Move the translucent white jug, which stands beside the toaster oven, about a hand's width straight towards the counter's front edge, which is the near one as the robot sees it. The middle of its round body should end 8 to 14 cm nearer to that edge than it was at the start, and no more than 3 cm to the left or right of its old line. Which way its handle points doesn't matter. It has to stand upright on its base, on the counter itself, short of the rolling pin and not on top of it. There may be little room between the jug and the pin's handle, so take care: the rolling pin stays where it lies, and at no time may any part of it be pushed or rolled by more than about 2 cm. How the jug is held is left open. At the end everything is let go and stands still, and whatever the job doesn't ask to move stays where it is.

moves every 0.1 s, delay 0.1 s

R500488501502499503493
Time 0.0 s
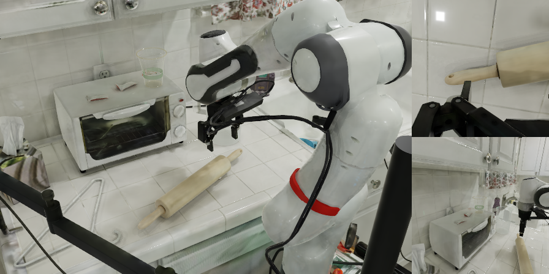C533 R513686518509600504420510441088e562576418

R499476503505498505493
R499456507509496509483
R499439510512495513488
R499430514514494515479
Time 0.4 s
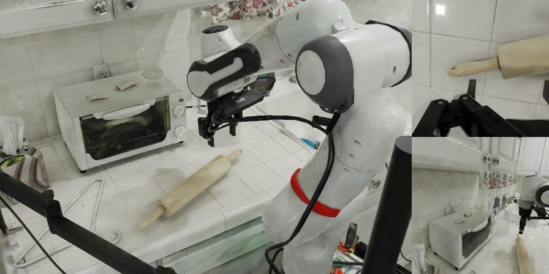C533 R512681520505599509420510441073e564576415

R499427516514493516488
R498432523514493516478
R496437530514492516488
R495452536512493515483
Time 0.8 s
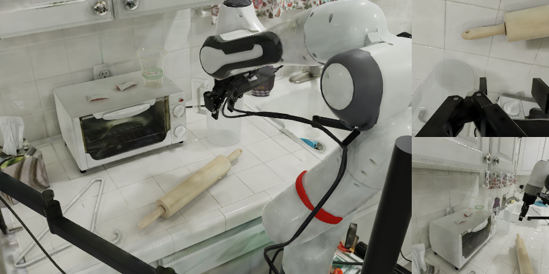C533 R513660526490597524422507438051e572579406

R494465537510493512493
R494477534508494510495
R493484530506495507500
R493490526505496506500
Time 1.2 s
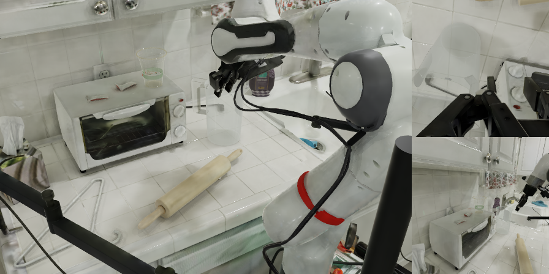C533 R512649535477592533425505434039e575579405

R493493524504497505500
R494495521504497504500
R495496518503497504500
R495496516503497503500
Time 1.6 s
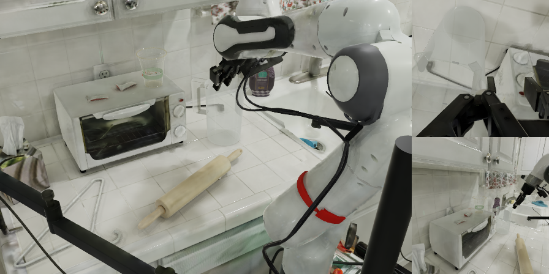C533 R512648541473589537426505433039e575579408

R495496515502497503500
R495496515502498503500
R496497515502498503500
R496497512502498502500
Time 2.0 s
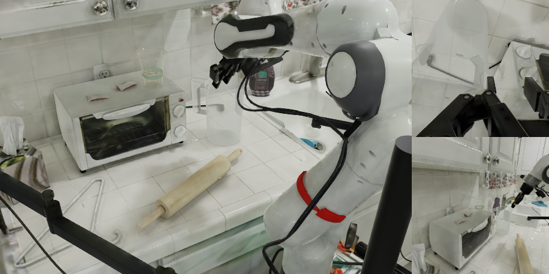C533 R511647544470588538426504432039e575578410

R497498509
R497497506
R497497505
R497497505
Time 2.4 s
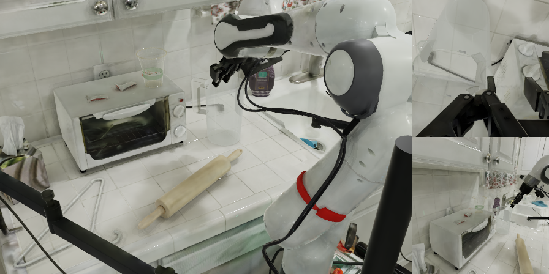C533 R511647546470587539427504432039e575578411

R497497505
R498498504
R498499503
R499500502
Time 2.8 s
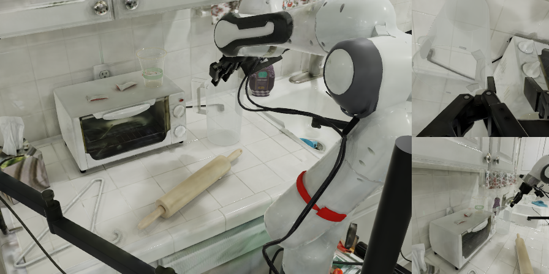C533 R510646546468587539427504431039e575578412

hold
hold
hold
hold
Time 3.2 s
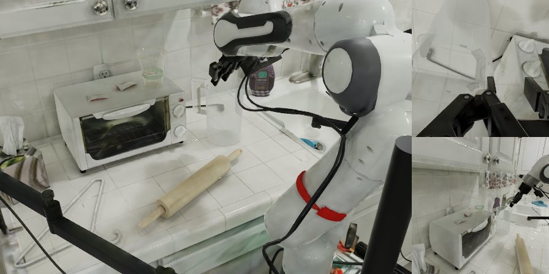C533 R510646547468587539428504431039e574578413

hold
R499509508500498500500
R498518518500496500500
R493530524500494500500
R489538526500492499500
R489532521500494499500
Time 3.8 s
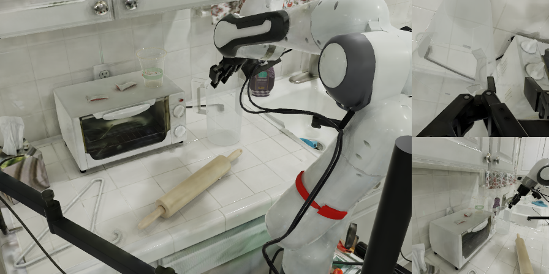C533 R509651550466586537431504428039e573577417

R488530518500495499500
R489525515500497499500
R491519511
R493515509
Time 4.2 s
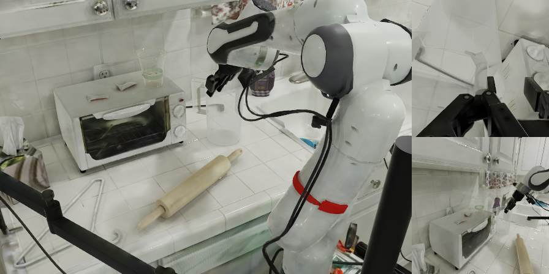C533 R506661555464586536434504425039e568577425

R494513508
R496509506
R497507504
R498504503500499500460
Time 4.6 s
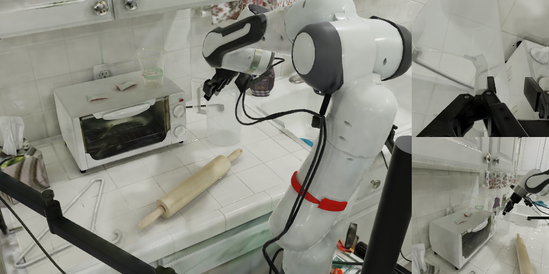C533 R504665557464587535435504424039e565576428

R499502501500499500460
R499500501500500500464
R500500500500500500474
R500500500500500500484
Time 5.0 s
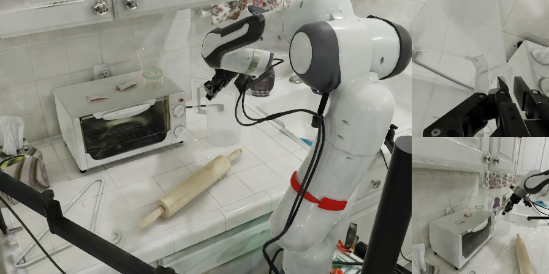C533 R504665558464587535435504424011e564576429

R500500500500500500493
R500500500500500500494
R500500500500500500494
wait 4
R500496500
R500492500
R500486500
R500480499
R500482498
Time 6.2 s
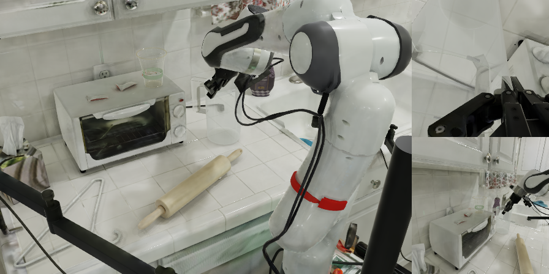C533 R504664559464586536435504424005e564576429

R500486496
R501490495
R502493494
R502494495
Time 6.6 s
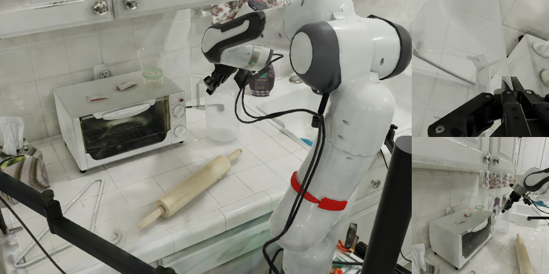C533 R504662559464586536435505424005e564576428

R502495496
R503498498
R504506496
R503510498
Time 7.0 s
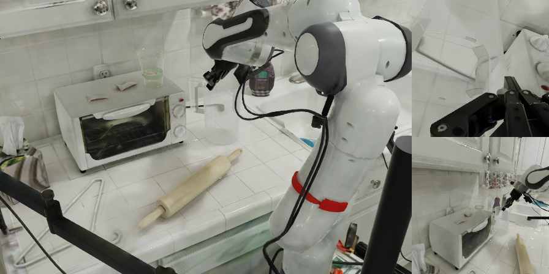C533 R503658558463586536435504424000e566576427

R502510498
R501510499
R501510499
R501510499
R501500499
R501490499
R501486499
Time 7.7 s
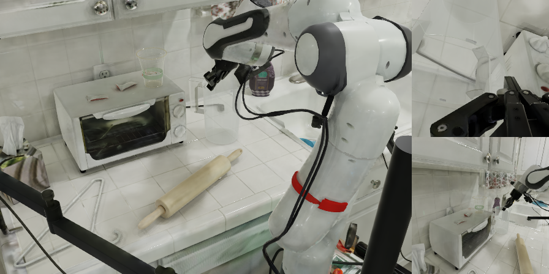C533 R504658558464586536435504424000e566576427

R501482500
R501482501500500500539
R499482503501500501539
R498483504501500502536
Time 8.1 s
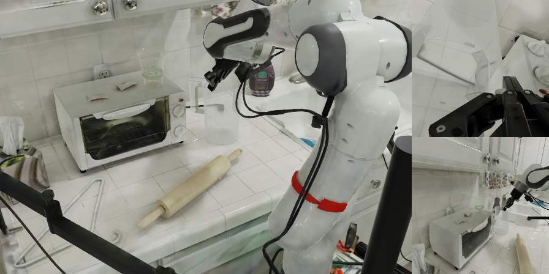C533 R505657557466588534435504424008e566576426

R497483504502500502527
R497483504502500502517
R497483504502500502508
R497485503
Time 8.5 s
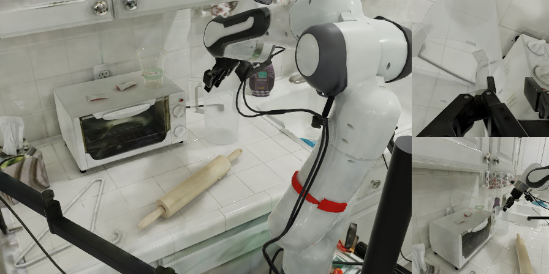C533 R505656557466587534435504424040e566576426

R498490502
R498496500
hold
R498502500
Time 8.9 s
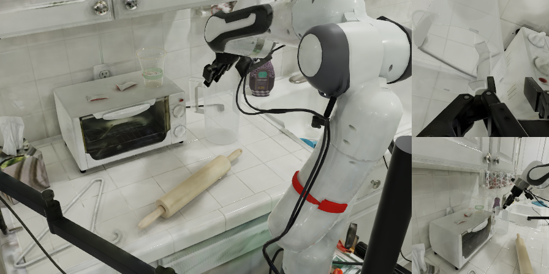C533 R504653558464586536435504424039e567576425

R499502500
R499502500
R498511502
R497519503
R497519503
R496521505
R496520507
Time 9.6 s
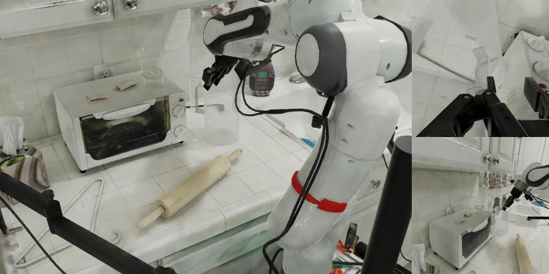C533 R504656558465587534435503424039e566576426

R496519507
R497516507
R498514506
R498512506
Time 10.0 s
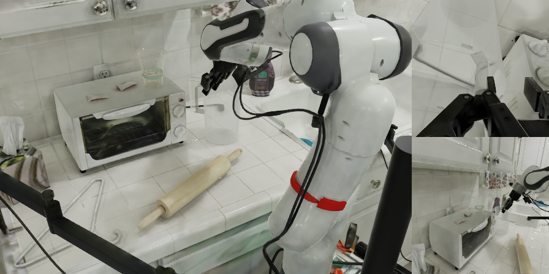C533 R503661558465588534434503425039e564576428

R499512506503498501500
R499512506503498501500
R499511506
R499510505
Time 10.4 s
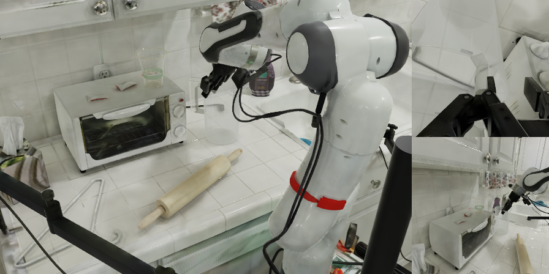C533 R503663559465587534435503424039e562576430

R499508505
R500506504
R500504504
R501503504
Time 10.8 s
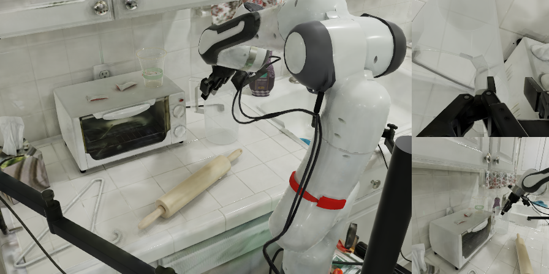C533 R502665559465587534435503424039e562576430

R500503504
R500503504
R500503503
R500503502
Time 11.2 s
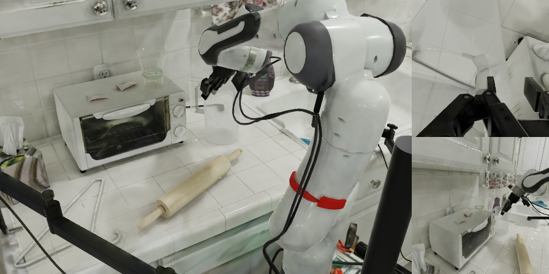C533 R502665560464587535435504424039e562577431

hold
hold
hold
hold
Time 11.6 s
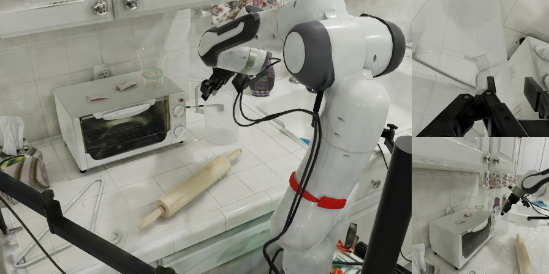C533 R502666560464586535435504424039e561577431

hold
R500499500499501500460
R500499500499501500460
R500499500499501500464
R500499500499501500474
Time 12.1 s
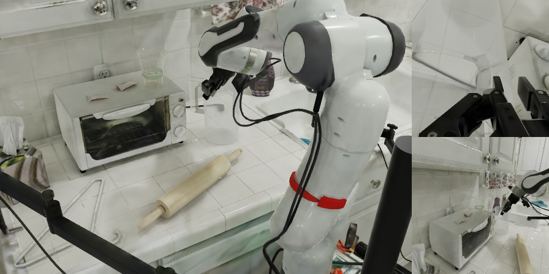C533 R502666560464586535435504424021e561577431

R500499500499501500484
R500499500499501500494
R500499499499500500494
R500499499500500500494
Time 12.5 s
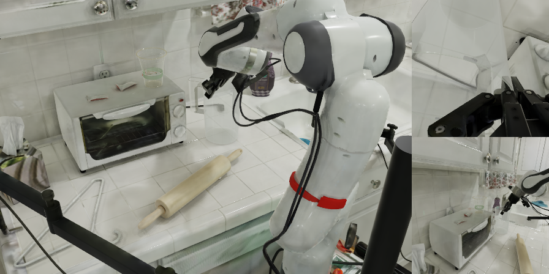C533 R502666560464586535435504424005e561577431

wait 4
R500496499
R500493499
R500489499
R501484500
R501485500
R502488500
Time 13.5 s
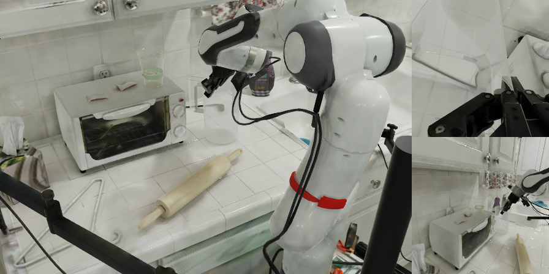C533 R502664560464587535435503424005e562577431

R503492500
R503494500
R503495500
R502495500
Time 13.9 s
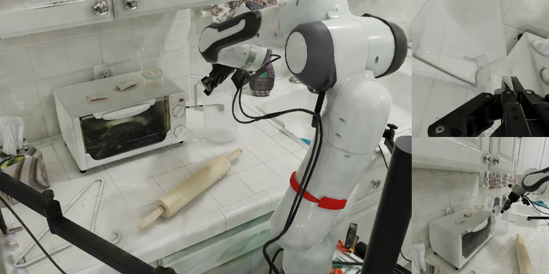C533 R502663560464586535435504424005e562576430

R502496500
R501498500
hold
hold
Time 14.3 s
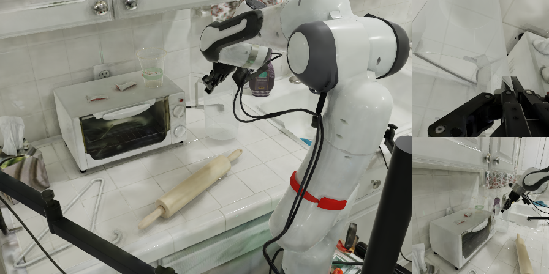C533 R503661560464586535435504424005e563576429

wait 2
R507501495
R515502490
R525502481
R530502474
R525501473
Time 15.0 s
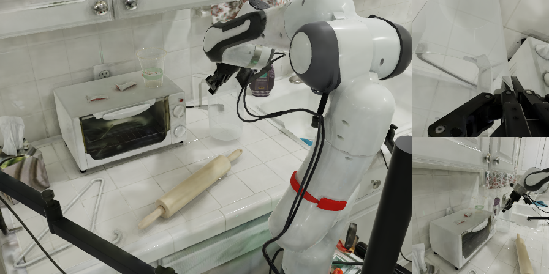C533 R507662559465587535435505424005e565576428

R521501472
R516502473
R513503475
R511504477
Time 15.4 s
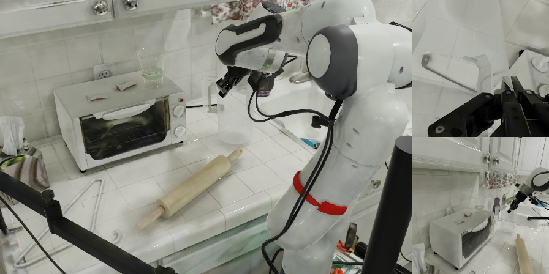C533 R514662553465587535435505424005e571577422

R510504480
R506503485
R505503487
R504503487
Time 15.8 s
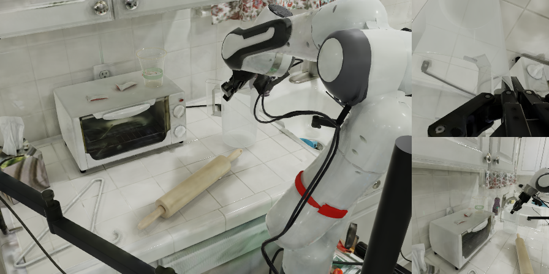C533 R517662549465587535435505424005e574578418

R504504487
R505504487
R504503488
R503502490
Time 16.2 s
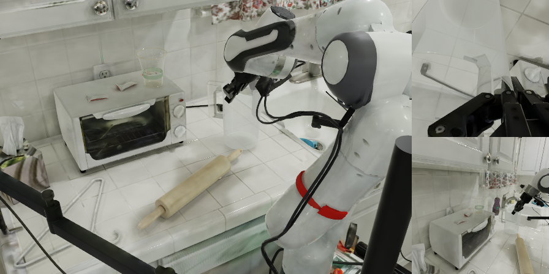C533 R518663547465587535435505424005e575578416

R501502492
R500502494
R500502495
R500502496
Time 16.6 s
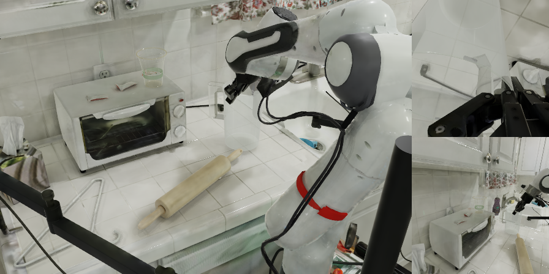C533 R519663546465587535435505424005e576578414

R500502496
R500502497
R500501498
hold
hold
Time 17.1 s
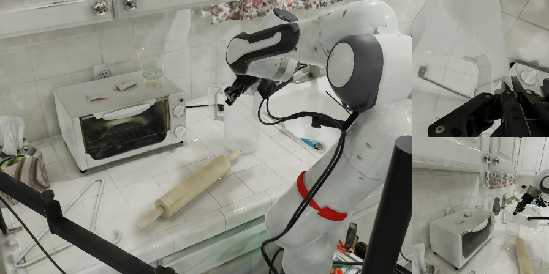C533 R518664545464587535435504424005e577578414

R500499502
R500500502
R500500502
hold
